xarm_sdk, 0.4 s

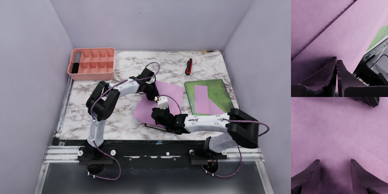R 206 -40 76, 76 24 -60, 32 -95 3, 39. L 307 -55 72, 9 -67 -74, 15 -73 67, 0. Camera -175 52 946, 49 -2 -87, -1 -100 1
right.set_servo_cartesian([206.0, -40.3, 76.3, 177.1, -53.1, 21.0])
right.set_gripper_position(368)
left.set_servo_cartesian([306.9, -54.9, 72.1, 137.8, 2.1, 9.7])
left.set_gripper_position(0)

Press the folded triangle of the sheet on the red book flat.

right.set_servo_cartesian([232.7, -55.0, 132.0, 177.6, -53.1, 29.2])
left.set_servo_cartesian([309.6, -52.9, 91.4, 137.7, 2.0, 9.7])
